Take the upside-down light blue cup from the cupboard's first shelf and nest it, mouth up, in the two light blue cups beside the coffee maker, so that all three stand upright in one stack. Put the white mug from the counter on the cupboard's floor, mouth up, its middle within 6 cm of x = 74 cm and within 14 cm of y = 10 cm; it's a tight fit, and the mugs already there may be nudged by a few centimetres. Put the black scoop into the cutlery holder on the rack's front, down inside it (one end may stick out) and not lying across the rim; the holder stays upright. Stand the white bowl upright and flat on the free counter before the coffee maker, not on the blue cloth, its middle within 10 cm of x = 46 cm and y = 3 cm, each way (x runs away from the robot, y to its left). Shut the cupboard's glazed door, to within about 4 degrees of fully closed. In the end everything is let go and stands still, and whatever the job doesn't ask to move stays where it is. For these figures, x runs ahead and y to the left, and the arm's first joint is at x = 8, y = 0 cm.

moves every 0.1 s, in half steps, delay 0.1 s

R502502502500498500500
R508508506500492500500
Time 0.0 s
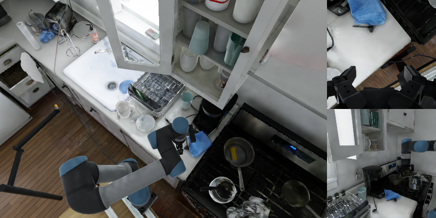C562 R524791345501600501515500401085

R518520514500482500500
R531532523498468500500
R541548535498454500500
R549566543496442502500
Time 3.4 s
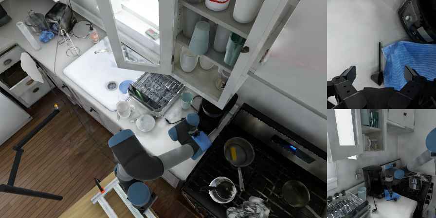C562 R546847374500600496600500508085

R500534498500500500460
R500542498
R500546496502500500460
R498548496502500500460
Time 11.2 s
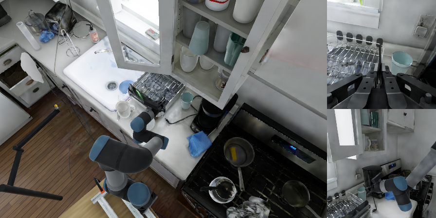C562 R503803426552538576584488448004

R413500534542508501496
R434502522532506501496
R456502513520504502496
R476500509512502502496
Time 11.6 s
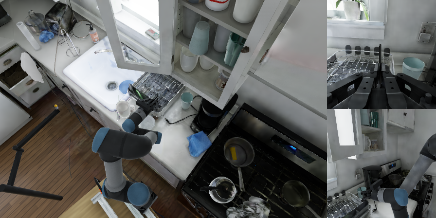C562 R492803430556524580582497443004

R488500506506502502496
R494498504
R498498504
hold
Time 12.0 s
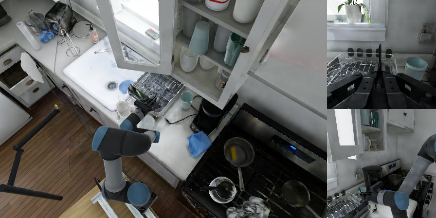C562 R490803431556522580582500443004

hold
hold
hold
hold
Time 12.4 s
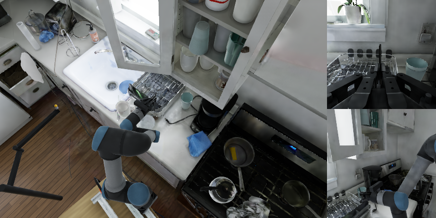C562 R490803431556521580582500442004

hold
R500514498
R500526498
R500536498
R500544498
R500550498
R500542498
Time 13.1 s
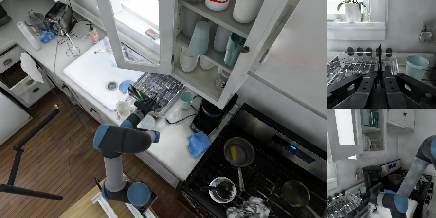C562 R490806431556521580582500442004

R500544498
R500544498
R500548498
R500550496
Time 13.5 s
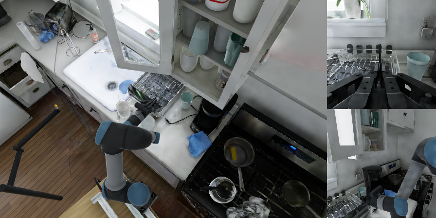C562 R490811431556521580582500442004

R500552496
R500542496
R500538498
R500532498
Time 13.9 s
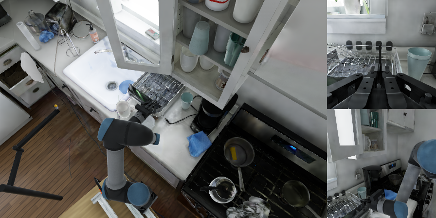C562 R490816431556521580582500442003

R500528498
R500522498
R500516498500500500534
R500512500500500500534
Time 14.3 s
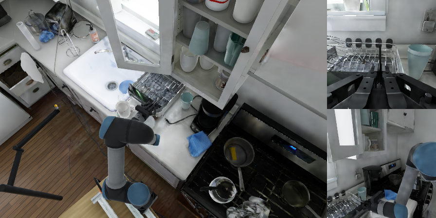C562 R490820431556521580582500442004

R500508500500500500534
R500504500500500500535
R500502500500500500525
R500502500500500500510
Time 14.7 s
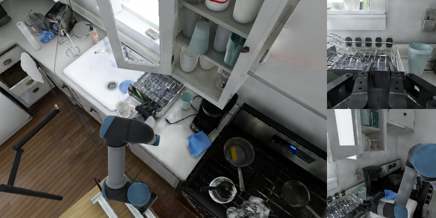C562 R490821431556521580582500442033

R486478482488500508500
R471454467476500517500
R459430449465500525500
R451414437457500529500
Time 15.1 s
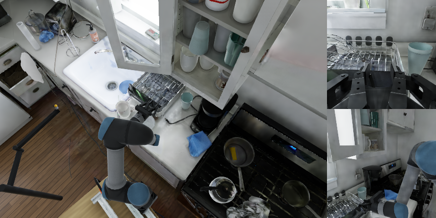C562 R489819430555526579582500442038

R444406429453500533500
R442404423451500535500
R442408425453500533500
R446414427455500531500
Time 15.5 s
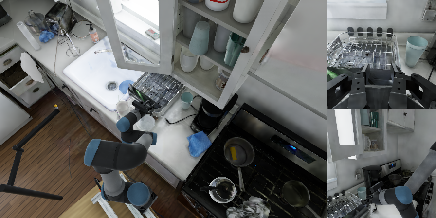C562 R483808423551547572582500442038

R455428439465500525500
R465442453472500521500
R477460467482500512500
R486474480490500508500
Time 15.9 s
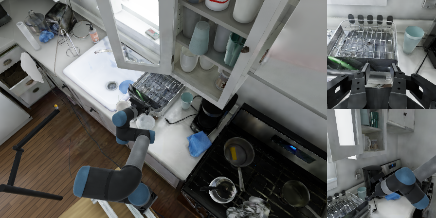C562 R478800416544564563582500442038

R492484488494500504500
R494490494
R496494496
R498494498
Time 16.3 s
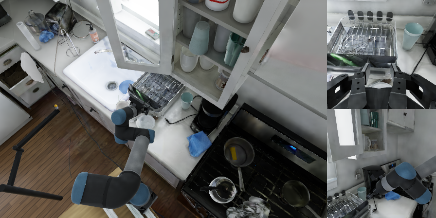C562 R476798414543567561582500442038

R498496498
hold
hold
hold
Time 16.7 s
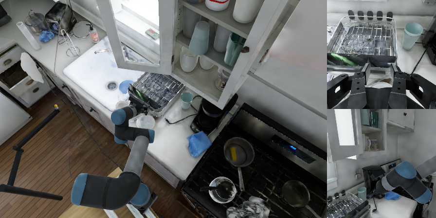C562 R476797414543567560582500442038

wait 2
R506512500498498502500
R518542494490496508500
R534586483478494519500
R549634467465492531500
R559676447455492547500
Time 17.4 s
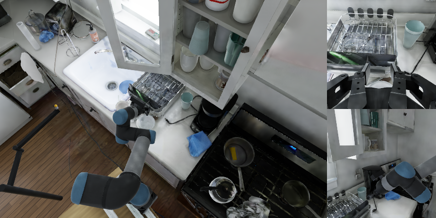C562 R478801414540570559583501444038

R560700427451492561500
R552706409454492575500
R538692399462496585500
R524668399472500589500
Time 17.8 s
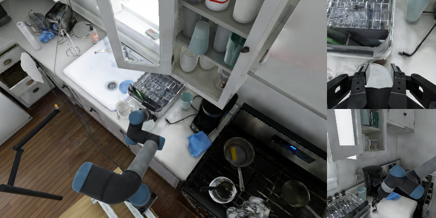C562 R485823407520587545584509446038

R510634408482506586500
R502600426492508576500
R497566444497508558500
R495542464499506540500
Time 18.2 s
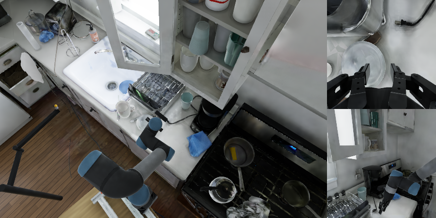C562 R487840396489592537576532443038

R495524478499504524500
R498516486498502512500
R498510492498502506500
R498508494
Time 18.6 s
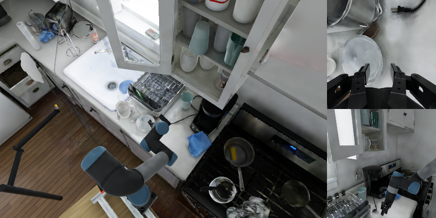C562 R487843393478590537570541442038

R498508494
R498506496
R498506496
hold
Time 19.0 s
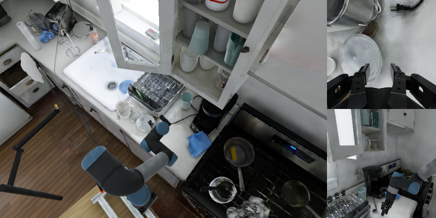C562 R487844393478590537570541442038

hold
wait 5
R498508506
R494518510
R492530514
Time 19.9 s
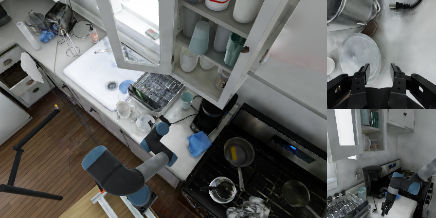C562 R487844392478590537570541441038

R488538518
R488542518
R486544518
R486544518
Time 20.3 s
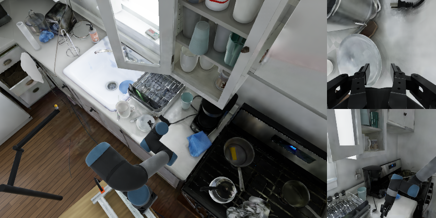C562 R486848394478590537570541441038

R486540516
R488534514
R490530512
R492526510
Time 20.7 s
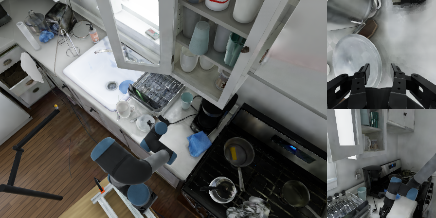C562 R484853397478590537570541441038

R492522508
R494516506500500500462
R496512504500500500462
R496508502500500500462
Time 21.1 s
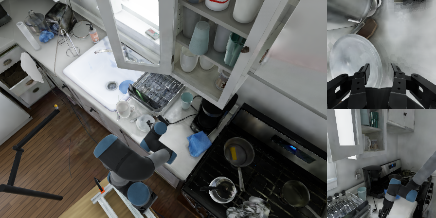C562 R484855398478590537570541441038

R498506500
R498504500500500502473
R498502498500500502488
R498502500500500502494
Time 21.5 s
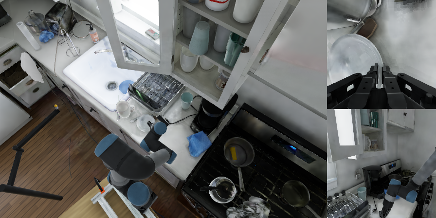C562 R484856398478590537570541441006

R498502498500500500494
R498500498500500500494
hold
R500494498
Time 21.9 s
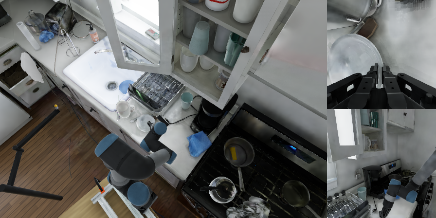C562 R483856398478590538569542441006

R500486498
R493468468
R487450438
R482440418
